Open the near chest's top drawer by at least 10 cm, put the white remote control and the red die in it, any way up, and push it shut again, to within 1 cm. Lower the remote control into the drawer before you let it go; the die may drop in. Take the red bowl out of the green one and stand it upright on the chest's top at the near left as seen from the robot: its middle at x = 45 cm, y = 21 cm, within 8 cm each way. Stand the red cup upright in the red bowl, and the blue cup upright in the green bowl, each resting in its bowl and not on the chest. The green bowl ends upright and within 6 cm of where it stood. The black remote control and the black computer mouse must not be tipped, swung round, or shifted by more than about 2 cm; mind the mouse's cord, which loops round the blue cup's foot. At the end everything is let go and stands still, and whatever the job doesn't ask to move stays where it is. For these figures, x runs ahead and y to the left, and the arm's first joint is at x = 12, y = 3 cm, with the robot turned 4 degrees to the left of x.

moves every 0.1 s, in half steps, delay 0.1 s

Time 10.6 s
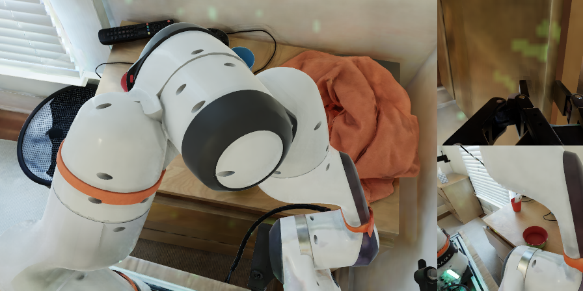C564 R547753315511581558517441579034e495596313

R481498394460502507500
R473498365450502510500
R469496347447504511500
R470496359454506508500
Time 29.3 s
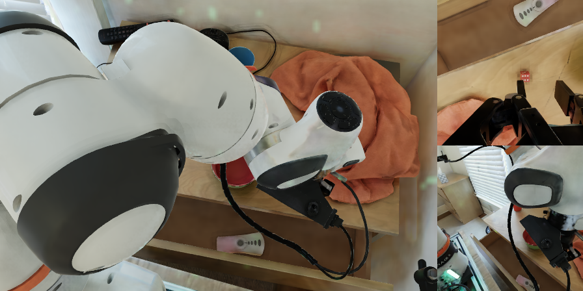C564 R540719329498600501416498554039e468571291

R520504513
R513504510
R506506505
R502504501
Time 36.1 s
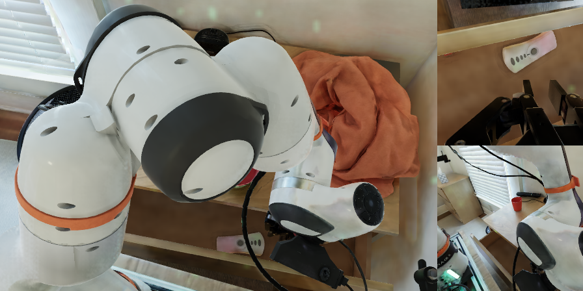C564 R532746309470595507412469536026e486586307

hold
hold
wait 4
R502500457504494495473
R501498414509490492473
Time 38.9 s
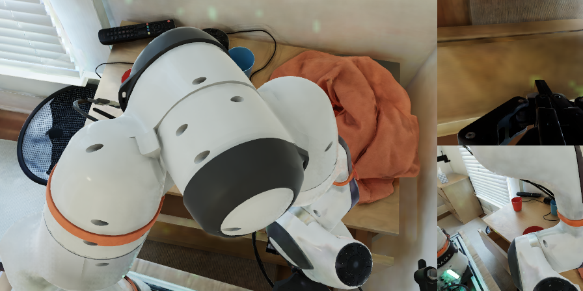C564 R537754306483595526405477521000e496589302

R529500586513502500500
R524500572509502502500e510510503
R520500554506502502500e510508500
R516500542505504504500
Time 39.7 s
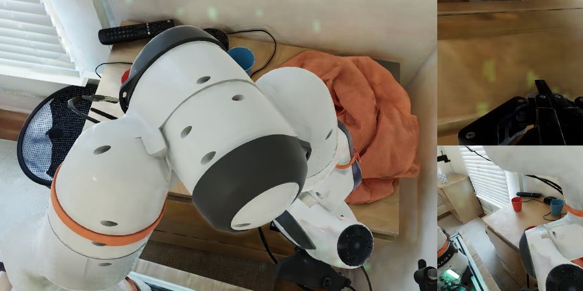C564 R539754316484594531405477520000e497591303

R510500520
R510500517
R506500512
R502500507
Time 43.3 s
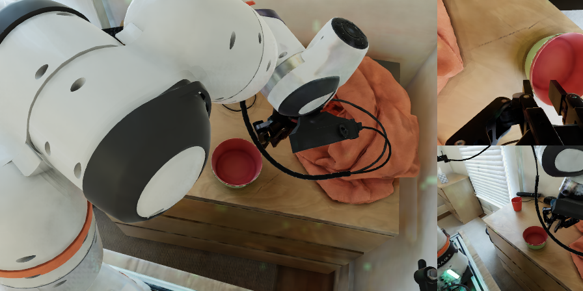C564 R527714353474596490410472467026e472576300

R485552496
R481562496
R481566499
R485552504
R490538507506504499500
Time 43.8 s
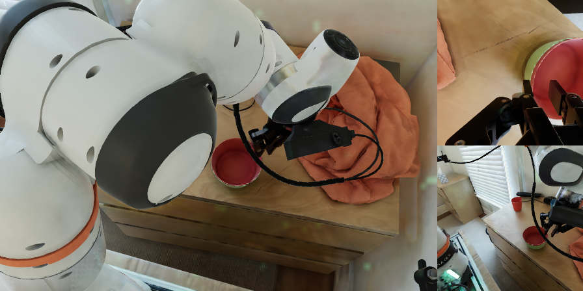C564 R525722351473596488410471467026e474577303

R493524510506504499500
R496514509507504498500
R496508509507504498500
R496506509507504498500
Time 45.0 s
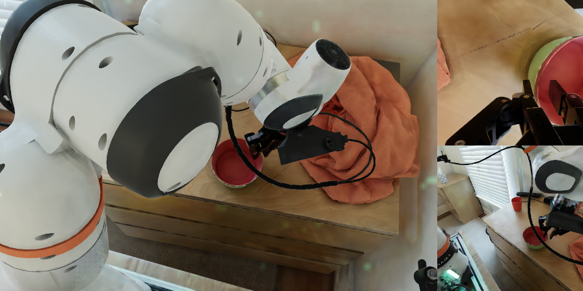C564 R524725352474596491409472468026e474579305

hold
hold
hold
hold
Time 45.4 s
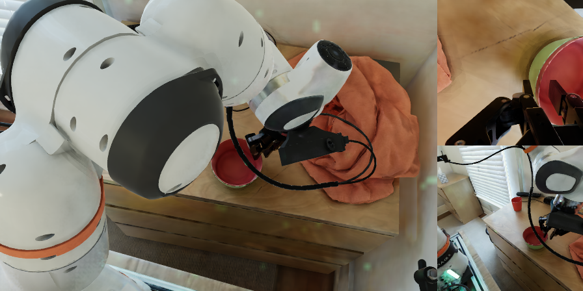C564 R524725352474596491410472468026e475579305

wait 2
R500496500500500500473
R500496500500500500473
R500496500500500500477
R500498500500500500487
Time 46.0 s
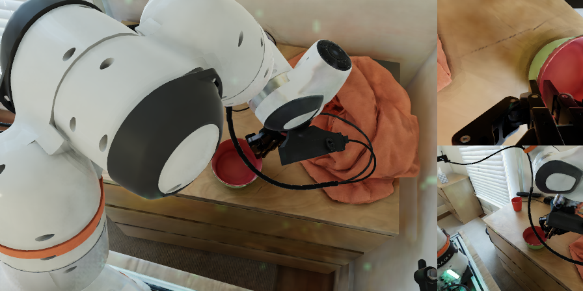C564 R524725352474596491409472468003e474578305

hold
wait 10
R500456497
R500412497
R487374498
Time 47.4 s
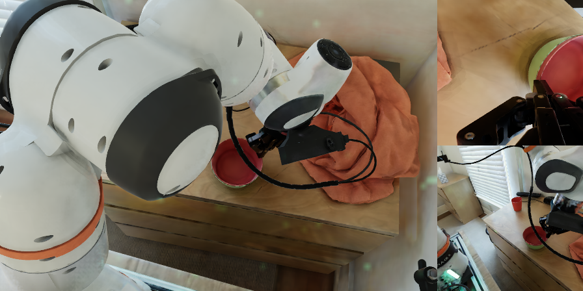C564 R523723352473596491410472467002e473577302

R477350501
R424382511
R377424518
R336470523495502496497
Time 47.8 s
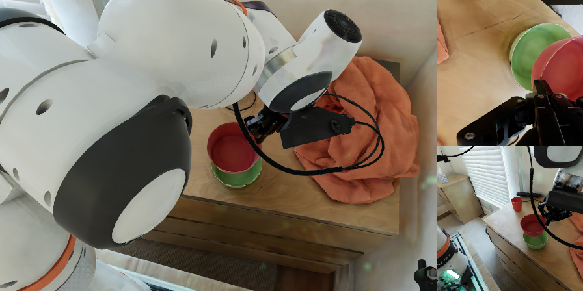C564 R517704355473596494410472466002e466571292

R318500524492502497497
R319510526494502495497
R327512529498504493497
R330510531501506496497
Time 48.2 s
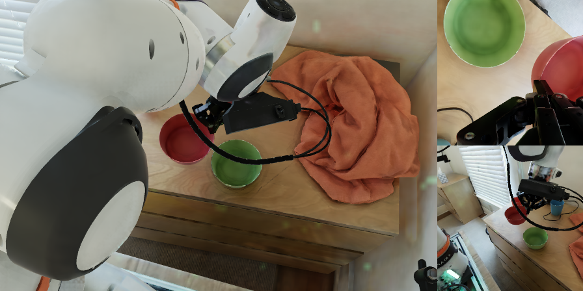C564 R489704359473596489411471466002e458568285

R331508534502508497497
R331508537502508497497
R331510537502506497497
R362544532501506496497
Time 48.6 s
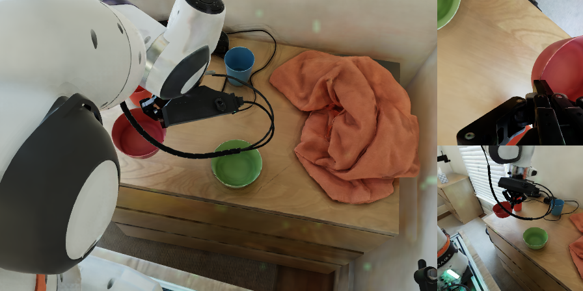C564 R463706364473596490411471466002e453567284

R393576527501506496497
R440602518500508497497
R475618514498508499497
R496606512497506500497
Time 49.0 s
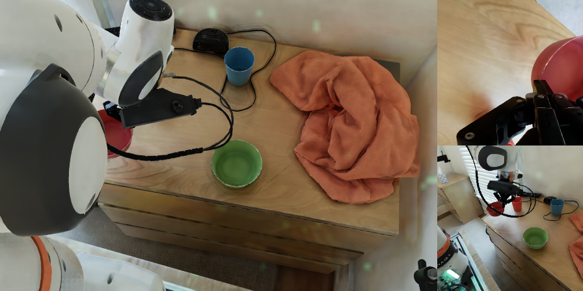C564 R450715365474596491410473467002e451569289

R502588514
R501558516
R497532520
R497516525503500500524
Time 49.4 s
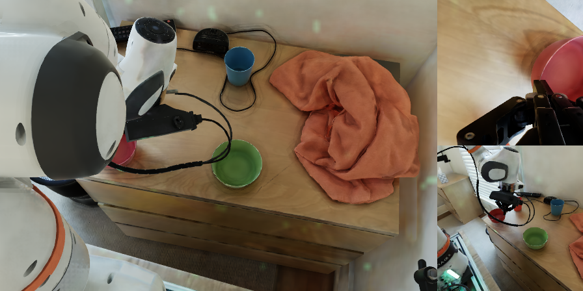C564 R450725364474596490409472468002e452571297

R495510524503500500524
R495508521503500500522
R496508519502500501512
R495510516
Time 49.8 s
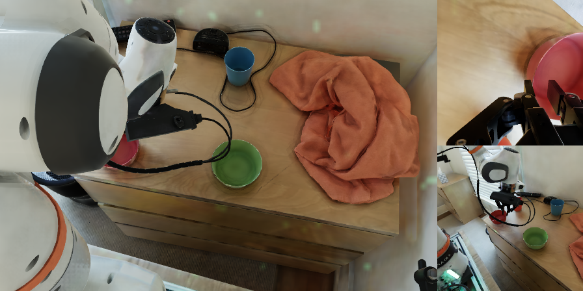C564 R450725366474596491409473468026e453572299

R496510512
R498510506
R500506503
hold
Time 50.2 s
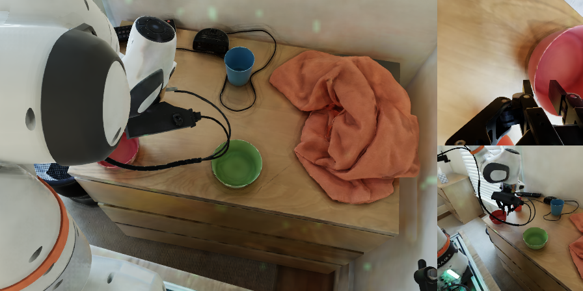C564 R450727367474596491409472468026e453572301

hold
R501496498
R501496498
R502496497
R502496497
R502496497
R502496497
R501496498
R500496497
R500496497
R500496497
R500496497
R500496497
R499498494
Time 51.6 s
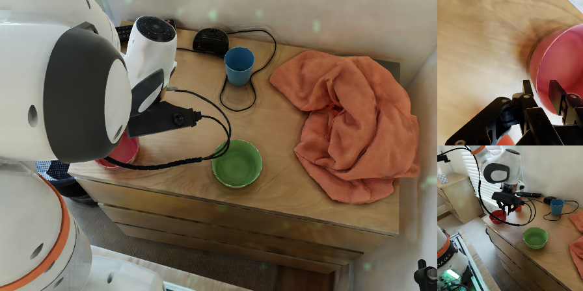C564 R450726368474596491409472468026e453573301

R499500494
R499500494
hold
hold
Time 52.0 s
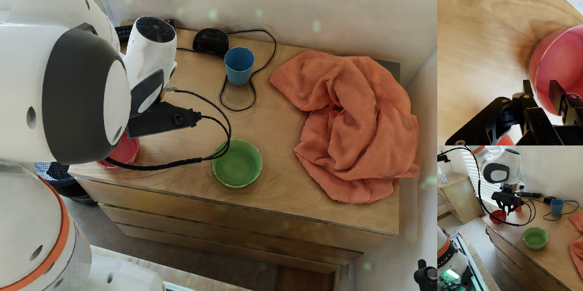C564 R450726367474596491409472468026e453572300

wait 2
R503450502
R508400503
R501372533498516489511
R495362561499534477511
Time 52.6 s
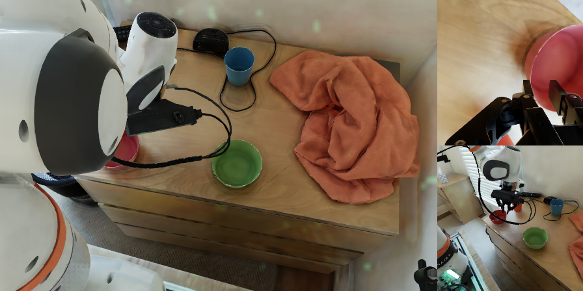C564 R450719368473596491409472469028e452570295

R482400589499552464508
R467446605498564459500
R458486613495570456500
R457512625496572455500
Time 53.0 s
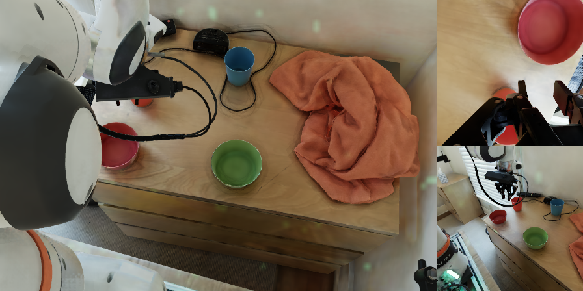C564 R447704380489599497401489494037e449568288

R460526637498574456500
R459534646498576456500
R471534613498556469500
R483532580497534480500
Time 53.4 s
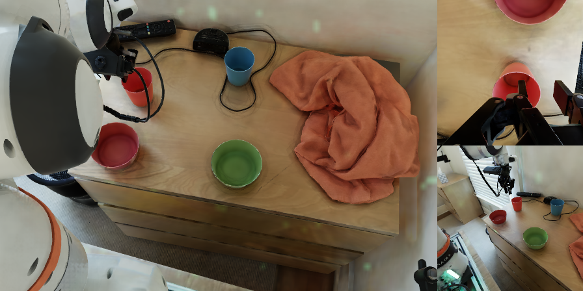C564 R440704395509600498404509527037e448571297

R500528547496518489500
R510520527496510492500
R510514520498508493500
R507512518498506493500
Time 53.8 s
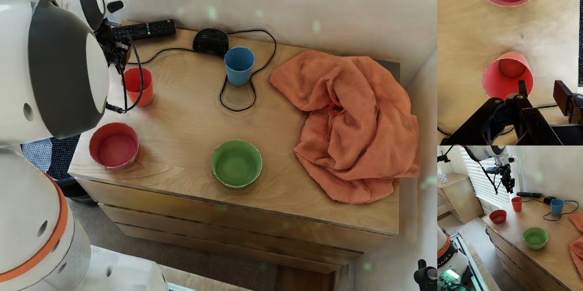C564 R440706400512599496407512533037e447574305

R502512514
R500510510
R496508505
R496504502
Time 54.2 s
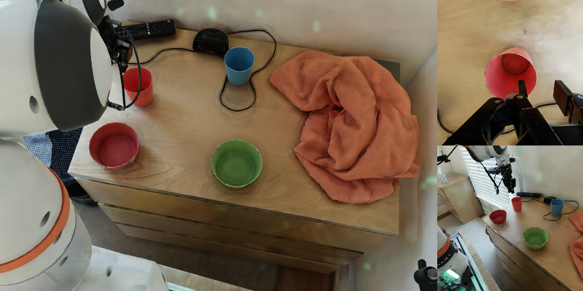C564 R441707402514599495408515535037e448575307

hold
R497496498
R500496497
R500496497
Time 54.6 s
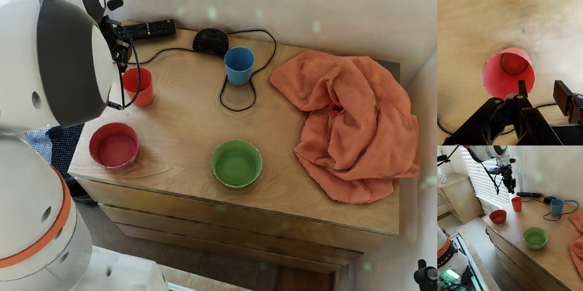C564 R440708402514599495407515535037e448576309

R501496496
R501496496
R501496496
R501496496
R501496496
R506534499
R510574503
R513594502
R514606505
R510582507
R506554509
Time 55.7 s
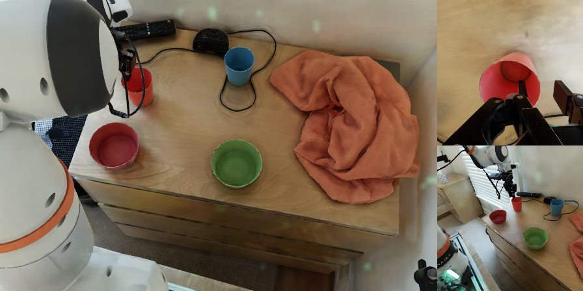C564 R442719400514599493408516535037e448579313

R502528511
R500512513
R500508513506500502463
R502508511504500501463
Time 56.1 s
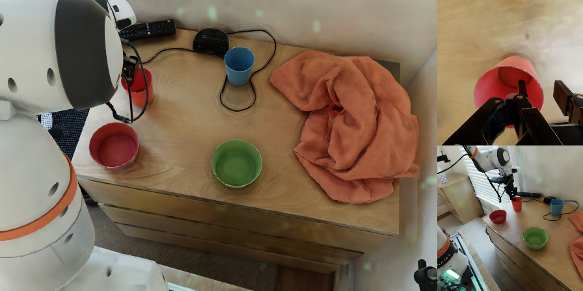C564 R442721401514599494407515535034e448580315

R501510506502500501466
R500510500500500500477
R498508499500500500487
hold
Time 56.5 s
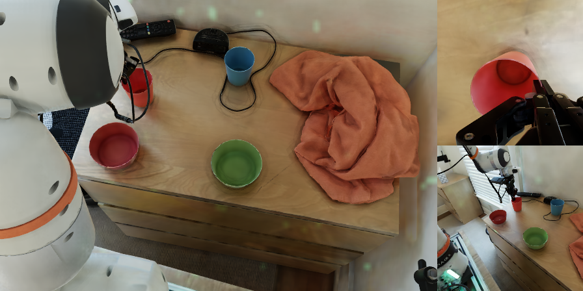C564 R442722402514599495407514535004e448580316

hold
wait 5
R498460499
R498416499
R493380482
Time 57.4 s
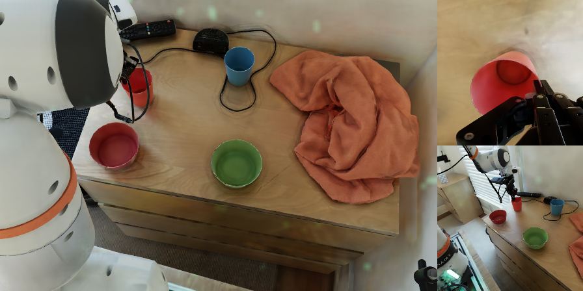C564 R442721402514599496407514535004e448579314

R489350462
R474372411
R463408365
R457452326496496502496
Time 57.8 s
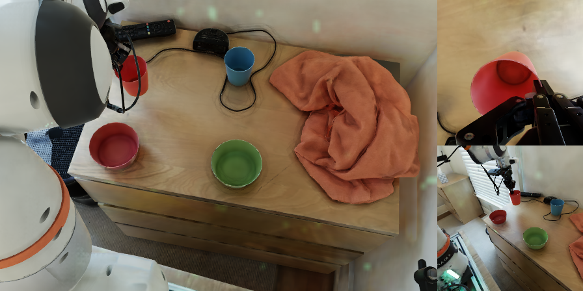C564 R439706399514599497408514537004e447574304

R456478308496496502496
R457486306
R458488312
R475482362
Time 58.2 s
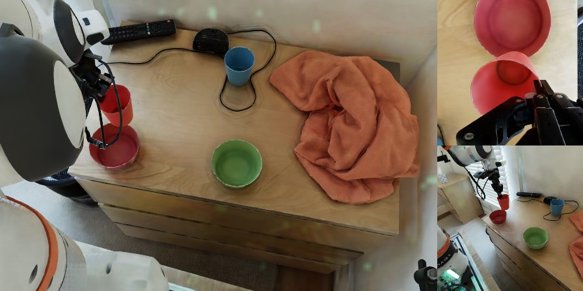C564 R431707374514599494407515534004e445569288

R491476414
R504474458
R506478482
R503482490
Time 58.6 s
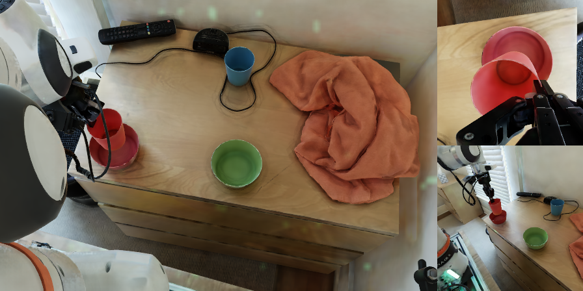C564 R430706364514599495407515534004e444567278

R502484491
R502486491
R503488492
R505492494
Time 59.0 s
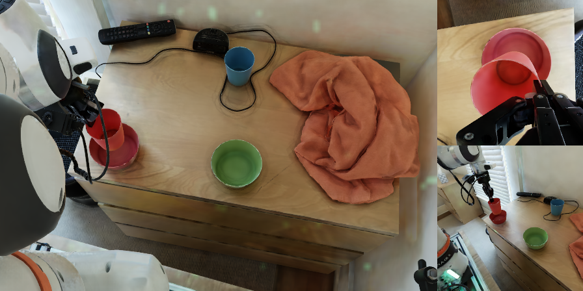C564 R430705363513599496408514536004e444566275

R504496495
R504498495
hold
hold
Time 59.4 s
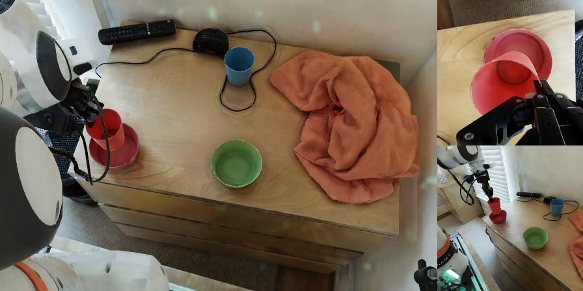C564 R430704363513599496407514535004e444566274

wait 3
R498500503
R499500504
R499500504
R499500504
R498530509
R499560512
R499580512
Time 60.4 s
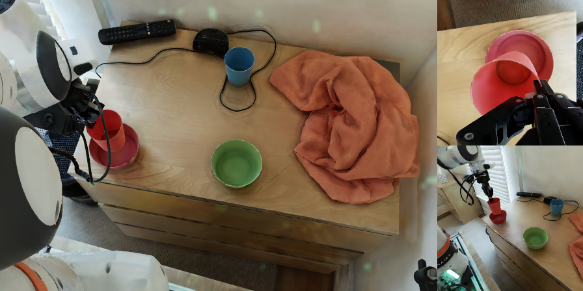C564 R430705362513599495407514535004e444567276

R499594512
R498586509
R495574506
R494554505
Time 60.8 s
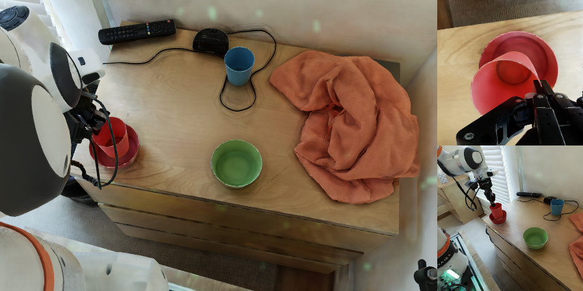C564 R431716362513599494407514533004e444568285

R492538504
R494524505
R495516506
R497512508504502498533
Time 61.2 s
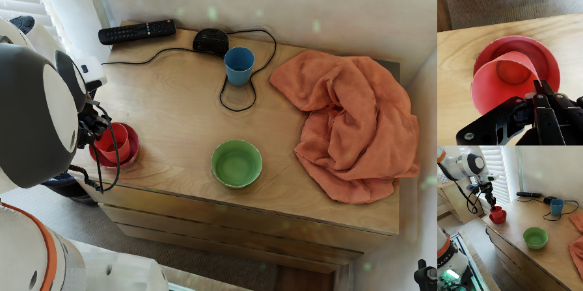C564 R430719362513599493407514533004e444569289

R497510508504502498533
R496510505503502500532
R498508503502502501522
R499506502500502500512
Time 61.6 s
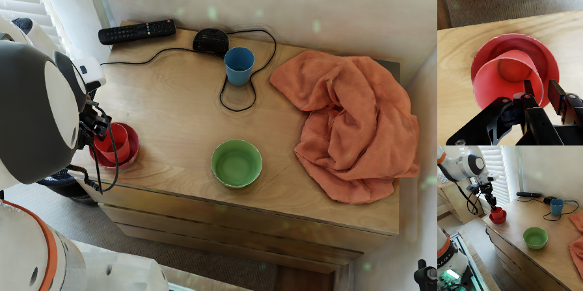C564 R430720363513599495407514534034e444569290

hold
hold
hold
hold
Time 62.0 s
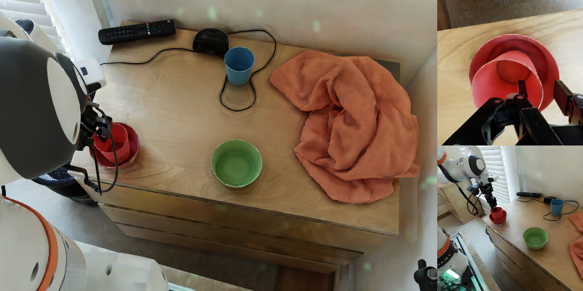C564 R430721363513599495407514535037e444569290

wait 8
R496452502
R490404503
R525390531
R561390555
R604426575
